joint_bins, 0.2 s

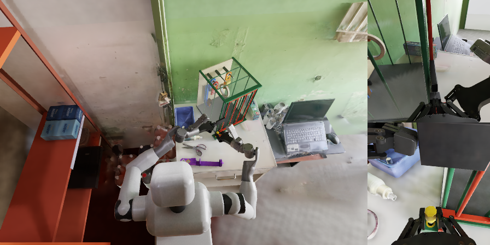R joints -2 26 19 -104 5 35 57, 487 -270 67, 72 56 -42, 61 -79 0, 19. L joints -53 5 59 -84 -48 33 -4, 500 -239 173, 42 -87 -26, -90 -43 0, 0. Camera -133 -25 1241, 52 -1 -85, -5 -100 -1

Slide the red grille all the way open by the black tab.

128 128 128 130 128 126 128 0 128 128 128 128 128 128 128 0
